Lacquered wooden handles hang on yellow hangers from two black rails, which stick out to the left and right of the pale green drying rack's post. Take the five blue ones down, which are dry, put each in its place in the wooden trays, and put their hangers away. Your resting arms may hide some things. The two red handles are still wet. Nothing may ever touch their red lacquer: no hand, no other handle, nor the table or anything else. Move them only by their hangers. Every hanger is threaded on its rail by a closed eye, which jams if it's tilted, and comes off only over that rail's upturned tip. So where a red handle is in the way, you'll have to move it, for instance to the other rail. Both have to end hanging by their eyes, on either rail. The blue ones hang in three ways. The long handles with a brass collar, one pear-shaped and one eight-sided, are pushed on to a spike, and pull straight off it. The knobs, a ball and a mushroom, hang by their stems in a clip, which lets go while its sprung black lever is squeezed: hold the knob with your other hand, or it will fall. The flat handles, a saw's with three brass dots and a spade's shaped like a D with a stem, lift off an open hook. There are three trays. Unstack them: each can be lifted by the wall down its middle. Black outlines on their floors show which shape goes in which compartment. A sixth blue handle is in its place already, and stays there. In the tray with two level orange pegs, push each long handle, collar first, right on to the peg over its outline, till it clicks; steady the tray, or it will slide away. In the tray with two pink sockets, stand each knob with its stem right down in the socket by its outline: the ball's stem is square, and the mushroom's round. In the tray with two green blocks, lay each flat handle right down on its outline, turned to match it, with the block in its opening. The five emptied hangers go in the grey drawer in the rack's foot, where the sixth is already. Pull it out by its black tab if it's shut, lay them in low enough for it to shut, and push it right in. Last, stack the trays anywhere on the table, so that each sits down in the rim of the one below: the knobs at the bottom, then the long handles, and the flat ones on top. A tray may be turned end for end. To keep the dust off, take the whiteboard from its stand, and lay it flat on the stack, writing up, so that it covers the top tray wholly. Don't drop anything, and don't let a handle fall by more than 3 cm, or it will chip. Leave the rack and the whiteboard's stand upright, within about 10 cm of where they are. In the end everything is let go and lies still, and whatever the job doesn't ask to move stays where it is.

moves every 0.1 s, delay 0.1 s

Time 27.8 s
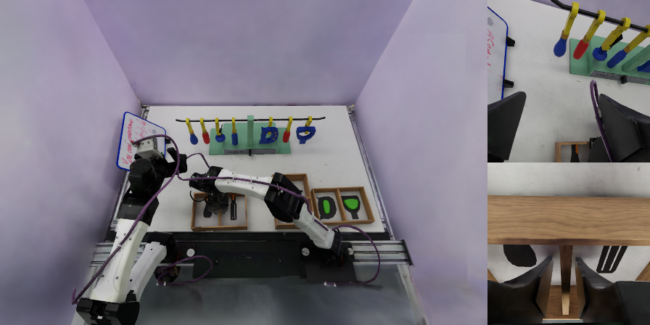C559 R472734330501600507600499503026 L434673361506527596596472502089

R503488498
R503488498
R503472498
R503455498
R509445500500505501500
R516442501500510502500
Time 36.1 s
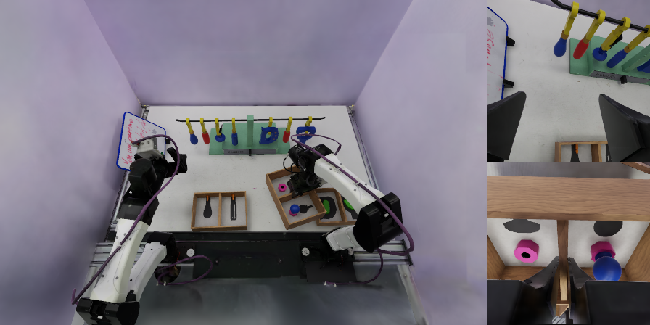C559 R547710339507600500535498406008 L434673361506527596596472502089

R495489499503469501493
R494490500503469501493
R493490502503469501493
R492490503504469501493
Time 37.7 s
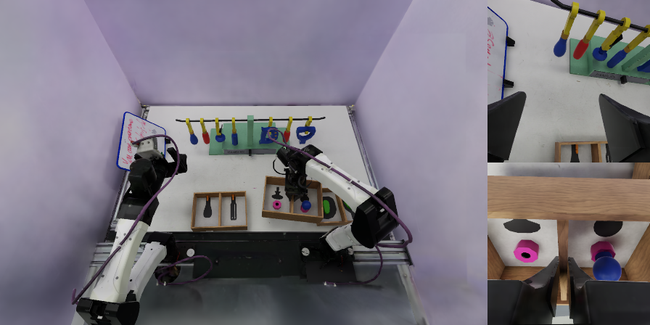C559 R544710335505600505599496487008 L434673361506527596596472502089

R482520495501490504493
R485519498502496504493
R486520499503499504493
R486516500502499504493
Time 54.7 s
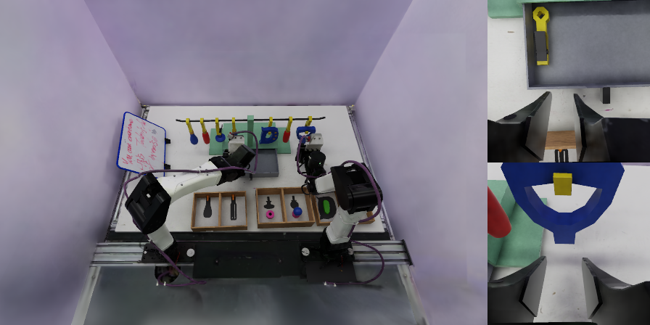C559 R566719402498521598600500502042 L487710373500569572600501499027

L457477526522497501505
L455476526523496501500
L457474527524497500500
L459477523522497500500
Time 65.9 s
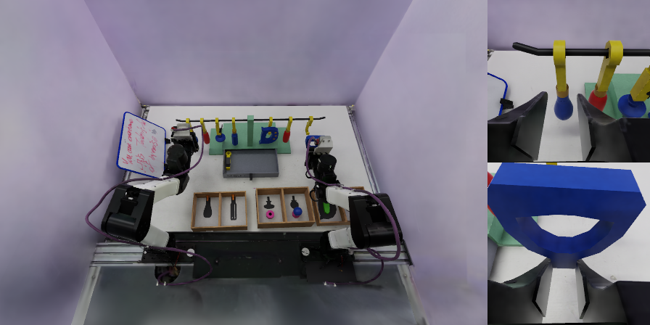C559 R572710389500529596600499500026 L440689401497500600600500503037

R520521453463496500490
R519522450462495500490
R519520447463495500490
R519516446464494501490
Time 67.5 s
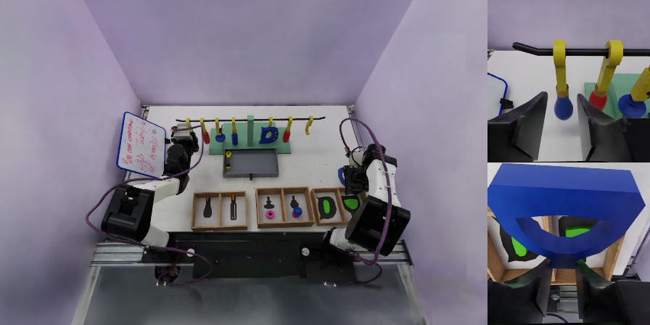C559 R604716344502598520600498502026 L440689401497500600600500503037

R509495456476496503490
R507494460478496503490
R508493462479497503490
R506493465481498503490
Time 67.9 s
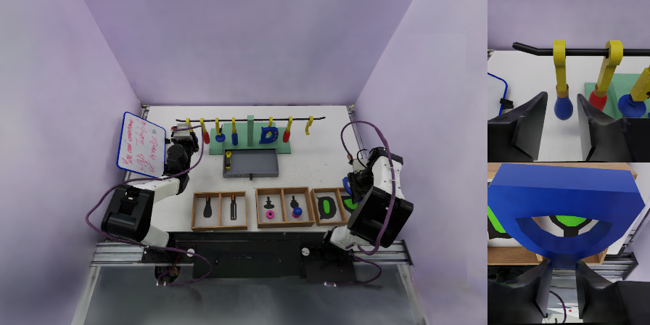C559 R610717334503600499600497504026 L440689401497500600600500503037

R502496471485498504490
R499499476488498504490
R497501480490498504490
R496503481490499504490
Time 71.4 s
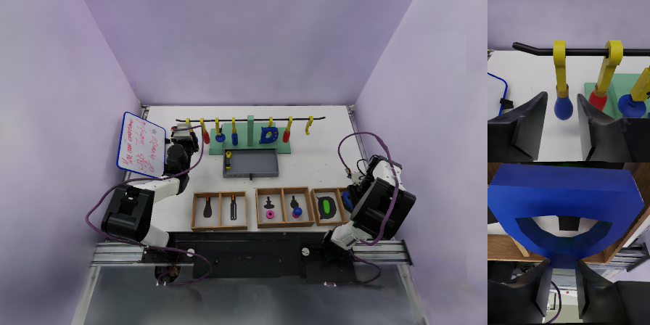C559 R612724323500598481600501506026 L440689401497500600600500503037

R505512505503499499490
R505513505
R504514505502499499490
R504511505
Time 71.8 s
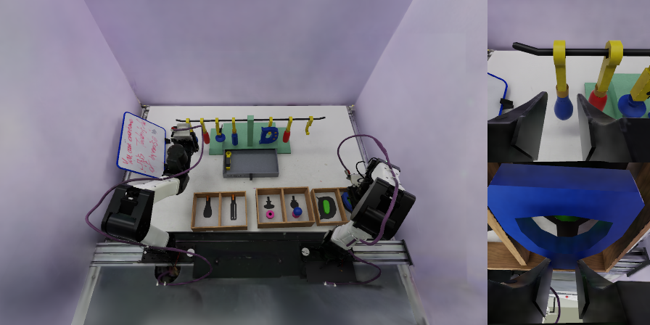C559 R612727323501599483600500506026 L440689401497500600600500503037

R504508504
R504506504
R503505503
R502504502
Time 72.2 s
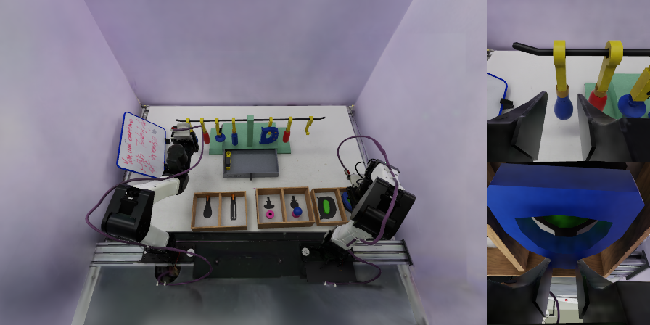C559 R613729324502599484600499506026 L440689401497500600600500503037

R502504502
R502504501
R502502501
hold
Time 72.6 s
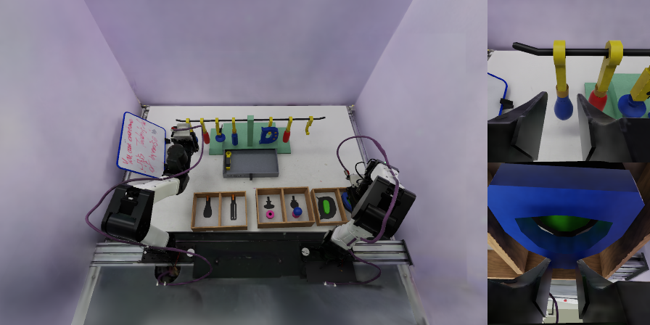C559 R613730324502599484600499507026 L440689401497500600600500503037

hold
hold
hold
R500500501
R500501501
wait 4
R499501501
R499501502500500501490
R499500502
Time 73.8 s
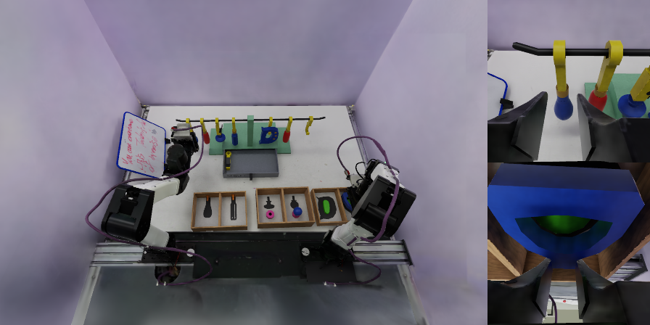C559 R613730324502599484600499507026 L440689401497500600600500503037

R499500502
R499499502
R499499502
R499499502
R499499502
R499499502
R499499502
R500499502
R500499502
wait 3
R501500500500500501490
R500501499499500501490
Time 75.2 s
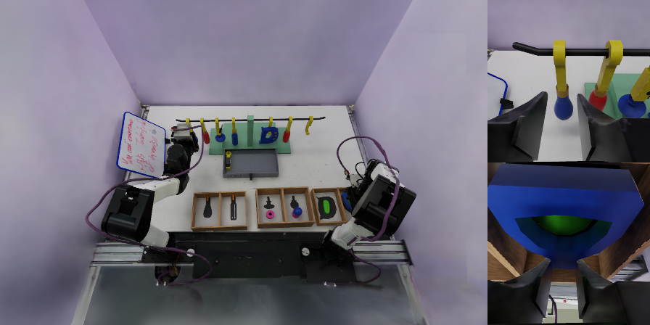C559 R613731324501599484600500507026 L440689401497500600600500503037

R499503499498500502490
R498504498497500502490
R498504498497500502490
R498502498
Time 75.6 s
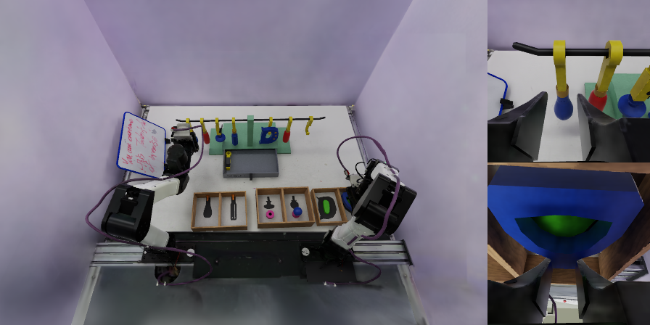C559 R613731325500599483600501507026 L440689401497500600600500503037

R499501498
R499501498
R499504498
R498506498500500500490
R498508499
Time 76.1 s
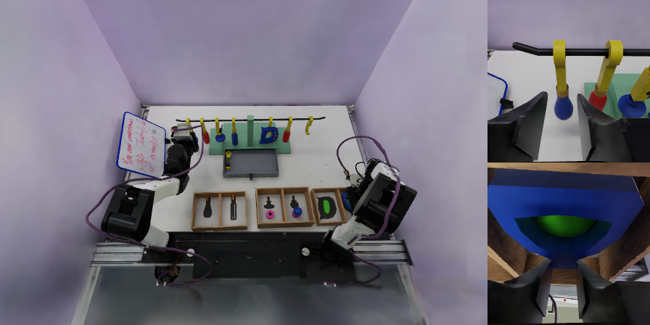C559 R613731325500598482600502507026 L440689401497500600600500503037

R498510499
R498510498
R498510497
R498510498
R498510497
R498510498
R498510497
R498509498
R498509498
R497508498
R497508498
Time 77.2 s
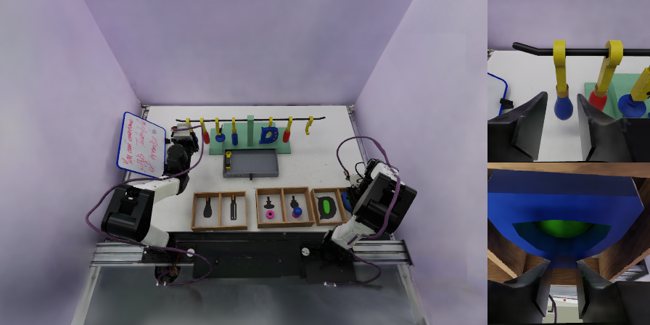C559 R613732324500598482600501507026 L440689401497500600600500503037

R497508498
R497508498
R497508498
R497508498
R497507498
R497507498
R497507498
R497507499
R497507499
R497507499
R497507499
R498502499
R499496499
R499491500
R500486500
R500487502
R500487501
R499489500
R499490498
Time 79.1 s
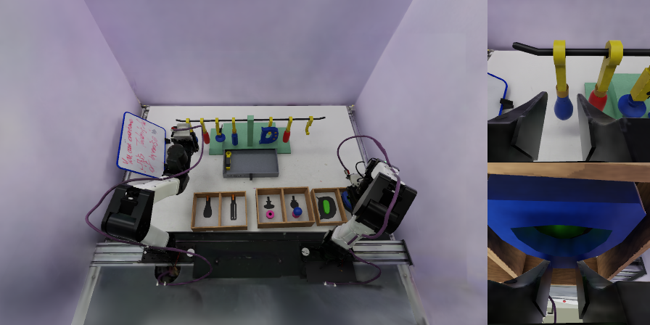C559 R614731325500599483600501507026 L440689401497500600600500503037

R499493498497501498490
R499496498494503496490
R499497499494503496490
R500497498495502497490
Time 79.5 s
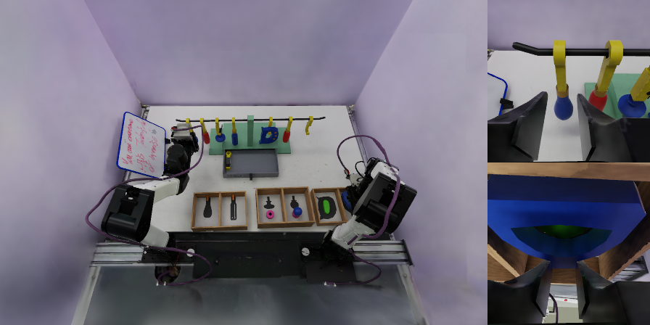C559 R613731325500598482600501506026 L440689401497500600600500503037

R503495497496502497490
R504494497497501497490
R504494497497501498490
R503494497498500498490
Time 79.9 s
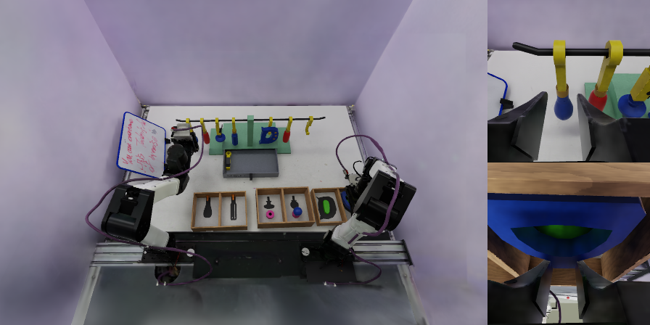C559 R613731326501598480600500504026 L440689401497500600600500503037

R502495497
R501497497
R501497498
R501498499
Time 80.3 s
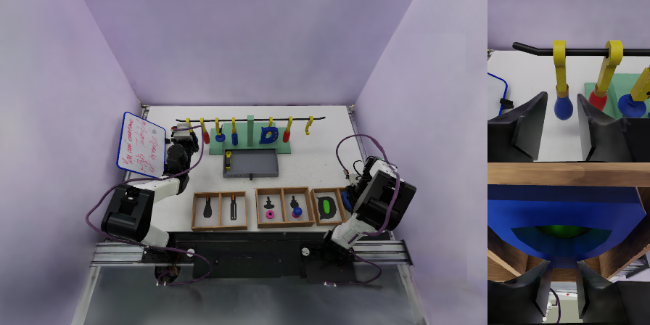C559 R613731325502597478600499504026 L440689401497500600600500503037

hold
hold
hold
hold
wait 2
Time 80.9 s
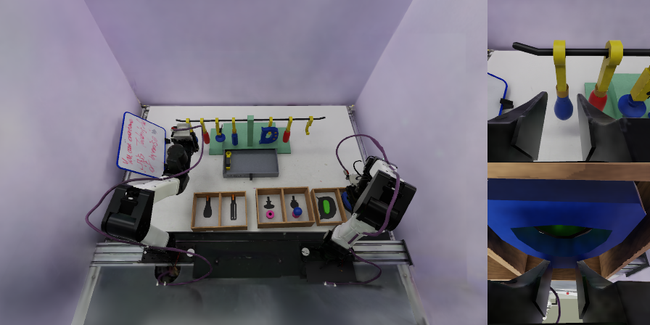C559 R613730325502597477600499504026 L440689401497500600600500503037

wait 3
R499502500499500501490
R498504499498500502490
R498506499497500502490
R497508498496500503490
R497508498496500503490
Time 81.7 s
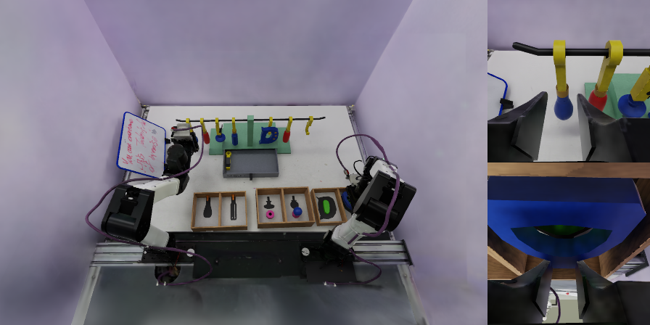C559 R613730325502597477600499504026 L440689401497500600600500503037

R498506498497501502490
R498504499
R499504499
R499506499
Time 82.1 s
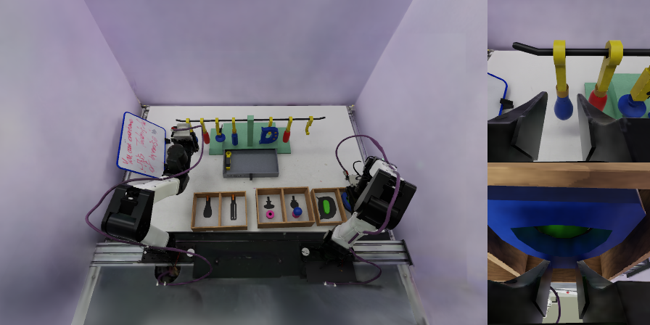C559 R613731324501597476600500504026 L440689401497500600600500503037

R500508499499500501490
R501510499
R501511500501499501490
R500511500
R500511499
R499510498
R499510499
R499510499
R499510499
R499510498
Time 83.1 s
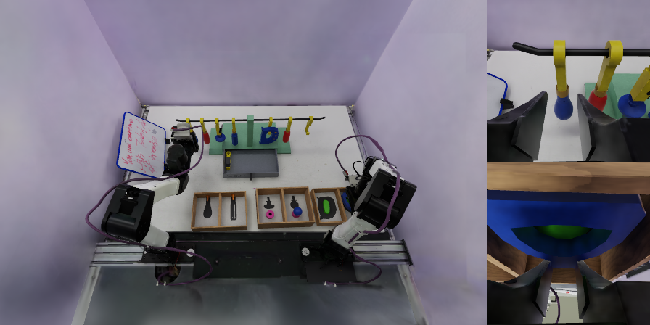C559 R613731324501597475600500505026 L440689401497500600600500503037

R499510499
R499509499
R499509499
R499509499
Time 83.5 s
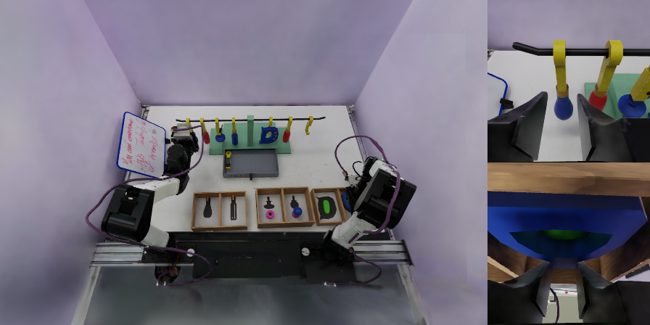C559 R613732324501597475600500506026 L440689401497500600600500503037

R499509499
R499508499
R499508499
R499508499
R499508500
R499508500
R499507500
R499507500
R499507500
R499507500
R499507500
R499507500
R499502500
R499496500
R500491500
R500486500500500500490
R501487501
R501487502
R501487502
R500487501
R501490501497501499490
R501493501494502498490
R501495501494502498490
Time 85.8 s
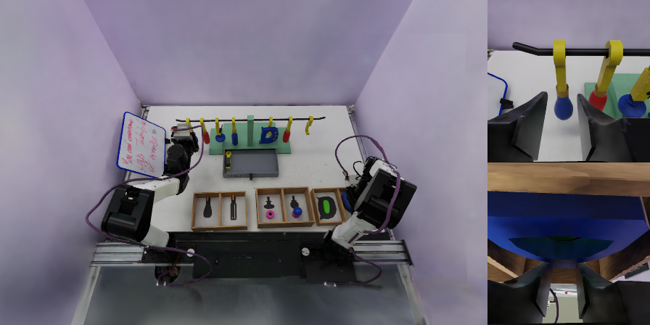C559 R614731325501597476600500505026 L440689401497500600600500503037

R500497498494502498490
R498496496495501499490
R499494497496501498490
R499494497496500499490
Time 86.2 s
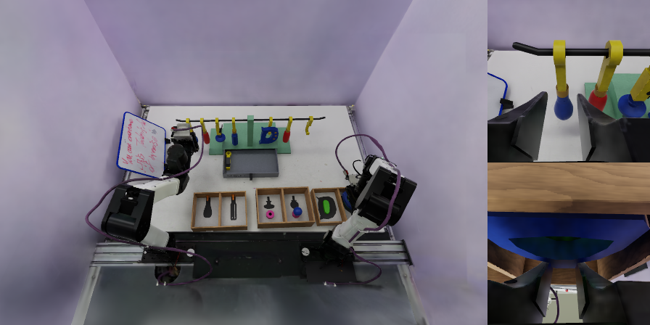C559 R614732325502596474600499504026 L440689401497500600600500503037

R499494497497500499490
R499495497
R500497498
R500498499
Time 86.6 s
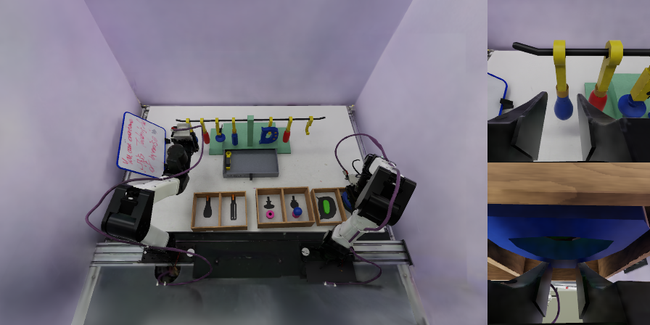C559 R614730325502596472600499504026 L440689401497500600600500503037

hold
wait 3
R498501499499501500490
R497502498498501501490
R497501498
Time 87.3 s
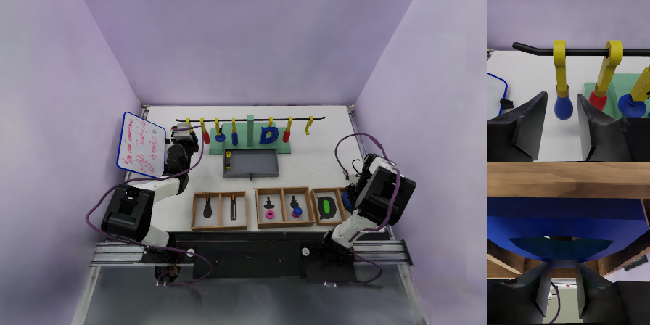C559 R614730325503596471600498504026 L440689401497500600600500503037

R498501498
hold
hold
hold
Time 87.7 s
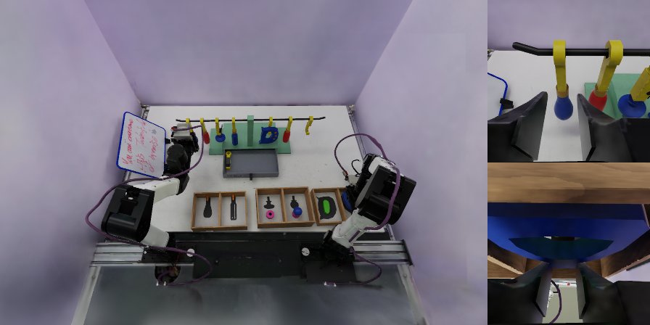C559 R613730324502595469600499503026 L440689401497500600600500503037

R499502499499500501490
R499504499498500501490
R498506498497500502490
R498506498497500502490
R499504499
hold
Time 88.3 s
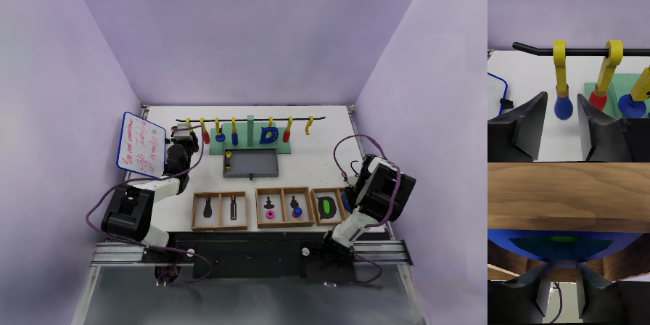C559 R613732323500594466600501503026 L440689401497500600600500503037

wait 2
R500502501
R500504502501500500490
R501506502502500499490
R501508502
R501507502
R500507502
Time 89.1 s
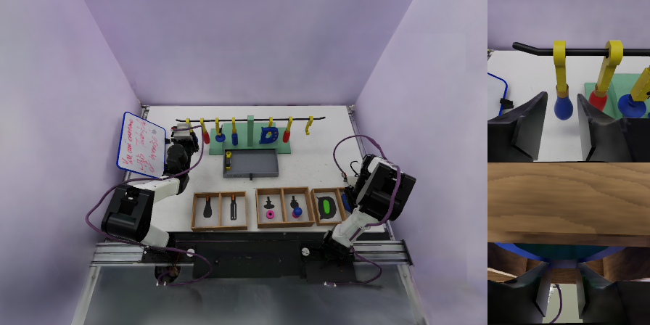C559 R613732323500594466600501503026 L440689401497500600600500503037

R500507502
R501507502
R500507502
R500507502
R500506502
R500504502
R500503500
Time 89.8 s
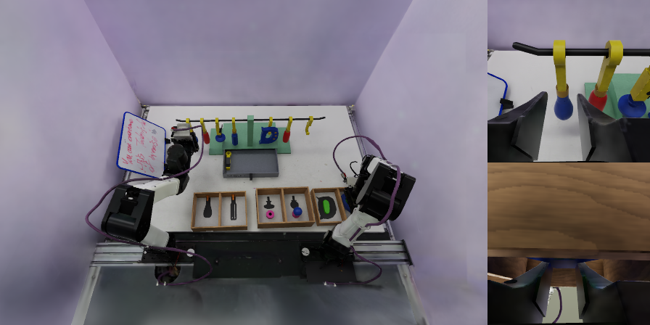C559 R613733323501594466600501503026 L440689401497500600600500503037

R499503500
R500502500
R500502500
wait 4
R499502500
R499502500
hold
R499502500501500501514
R500502500501500501508
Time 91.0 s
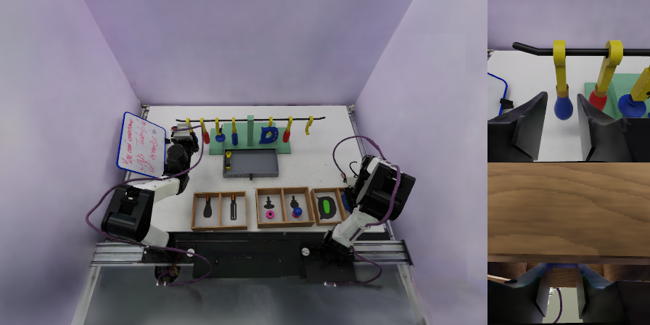C559 R613733323501594466600500503026 L440689401497500600600500503037

R500502500501500501507
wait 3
R499483502
R499467503
R495452512506500500500
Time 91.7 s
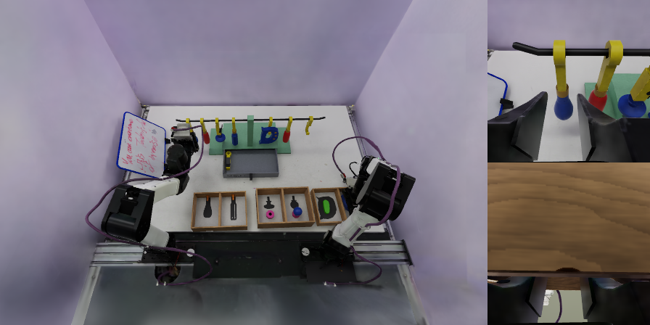C559 R613734324501594467600500503034 L440689401497500600600500503037

R491441517510500500500
R482447520515500501500
R474458522518500502500
R470470523520501503500
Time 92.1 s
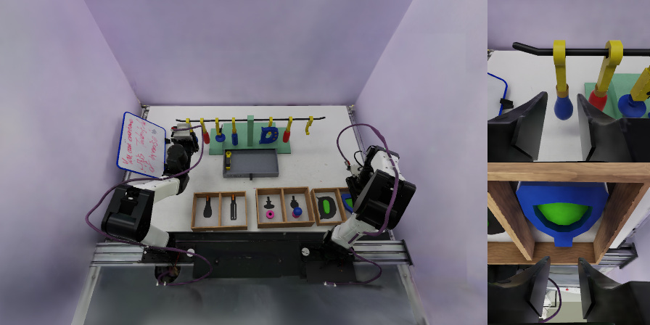C559 R612721332503598482600498505033 L440689401497500600600500503037

R470474527522502503500
R472476531524503503500
R473477534526503502500
R474479538528504502500
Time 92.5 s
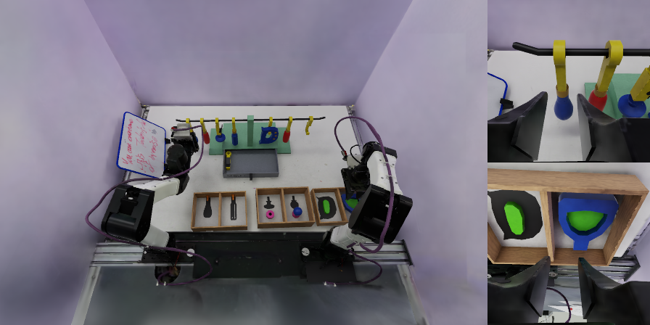C559 R604714339501600503600499506033 L440689401497500600600500503037

R474480539528504502500
R475480539529504502500
R476480541529504502500
R476479542530504502500
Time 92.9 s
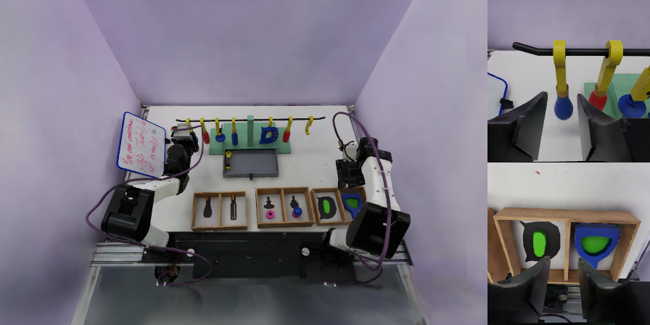C559 R596709349499596528600499506033 L440689401497500600600500503037

R477477545531504502500
R478475546532504502500
R478473547533504502500
R479471548533504502500
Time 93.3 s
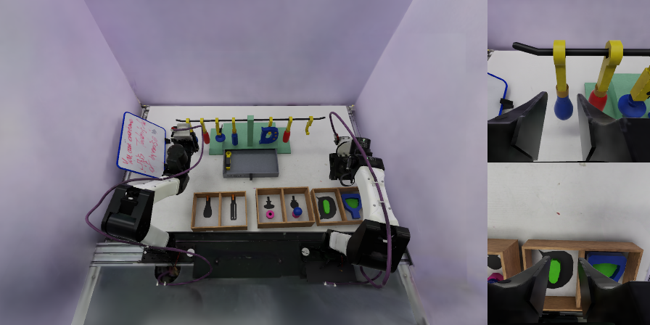C559 R588706359498586551600499506033 L440689401497500600600500503037

R479470549534504502500
R481467550535505502500
R482466550535505502500
R484462551536506502504
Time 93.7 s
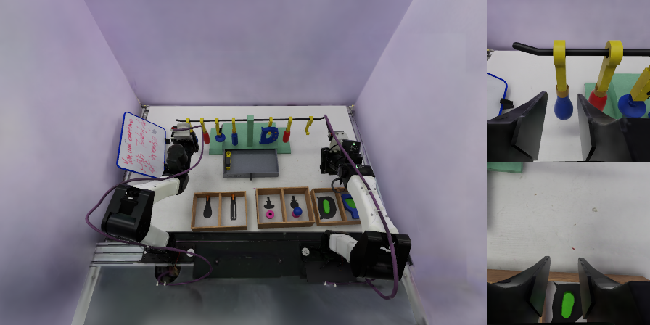C559 R580703370495570571600500507033 L440689401497500600600500503037

R485458551538506502500
R485457551538506502500
R485456550539507502500
R486455549537507502500
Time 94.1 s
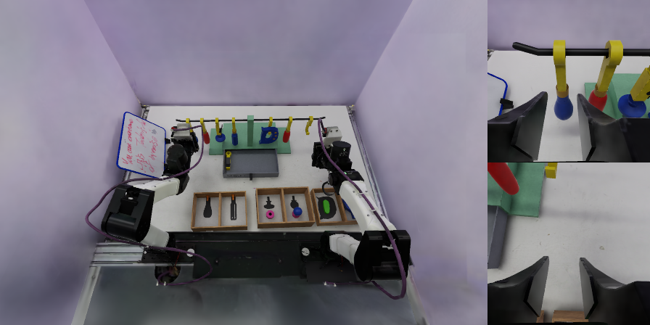C559 R573699381494549587600499508037 L440689401497500600600500503037

R488456544535507503500
R492455538532507503500
R498459527526506503500
R501463523520506503500
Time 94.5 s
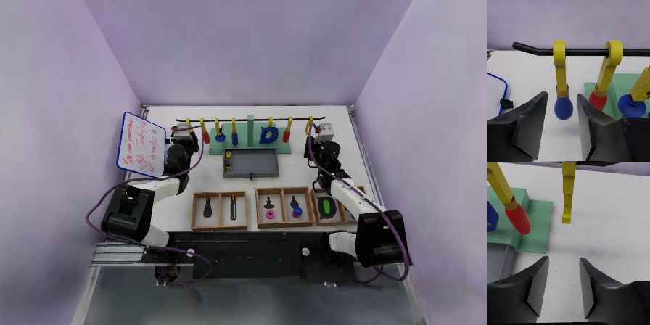C559 R567697391494530595600498507037 L440689401497500600600500503037

R503468520515505503500
R503474520512505503500
R502475519511504503500
R501471519512504503500
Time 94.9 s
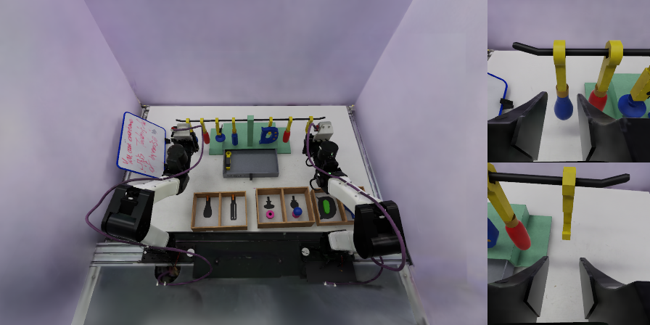C559 R567695396496522597600498505037 L440689401497500600600500503037

R501467518512503503500
R501466518512503503500
R501468518512503503500
R501470515511503503500
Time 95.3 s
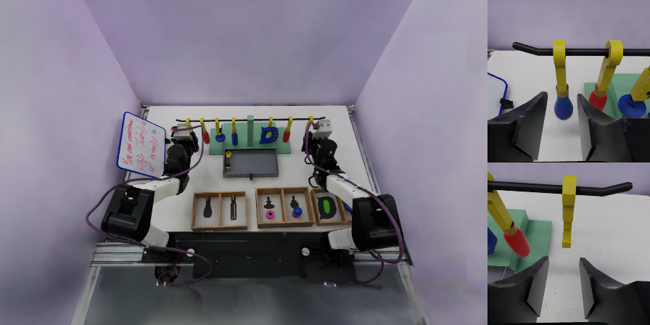C559 R566694399496519598600498505037 L440689401497500600600500503037

R502472512510503503500
R502471509509503503500
R502470509509503503500
R502471508509503503500
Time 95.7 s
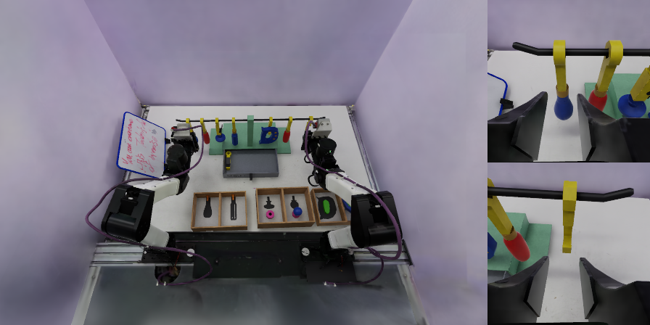C559 R566694400496518598600498505037 L440689401497500600600500503037

R502473508509503503500
R502476506508503502500
R502483504506503502500
R501491502503502501500
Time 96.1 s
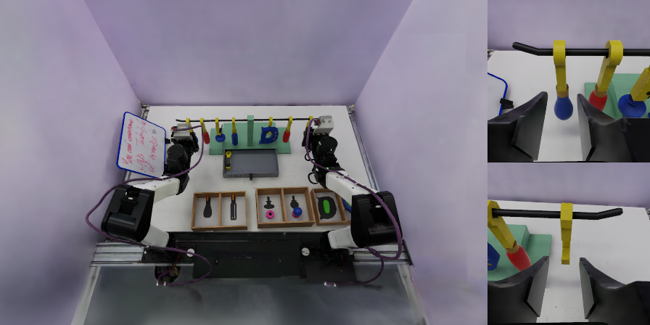C559 R567689402497512599600500503037 L440689401497500600600500503037

R500496500
hold
hold
hold
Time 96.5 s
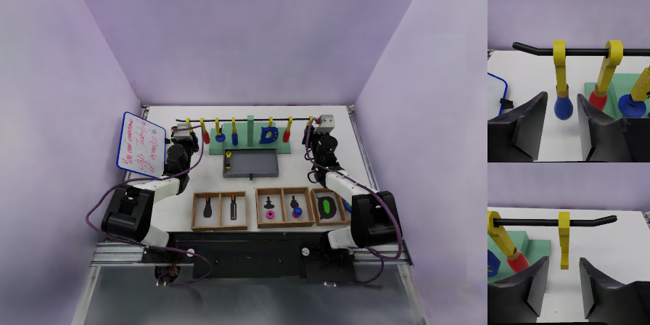C559 R567687403499510599600500501037 L440689401497500600600500503037

R500498507500499499495
R500496514500499499495
R500496520500499499492
R499504522499499498495
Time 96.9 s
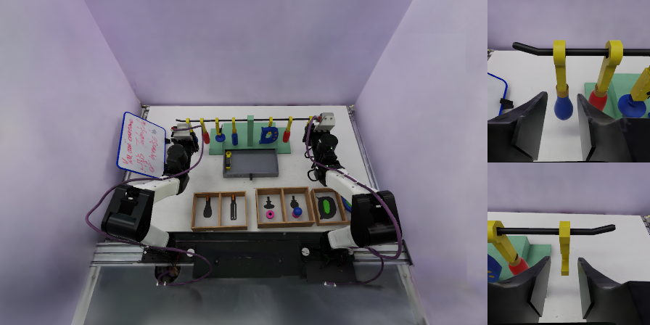C559 R566684405499508600600501501032 L440689401497500600600500503037

R499512519497499498500
R500513516497499498500
R501509510
R501506506
